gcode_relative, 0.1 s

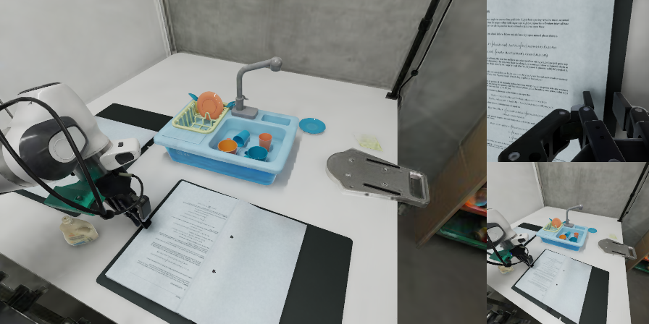R 446 -6 33, -2 -29 -96, 0 96 -29, 28. Camera 223 -369 559, 67 29 -69, 39 -92 0

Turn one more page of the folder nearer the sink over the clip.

G91 G1 X0.1 Y0.3 Z0.5 A0.0 B0.0 C0.0 S28.3
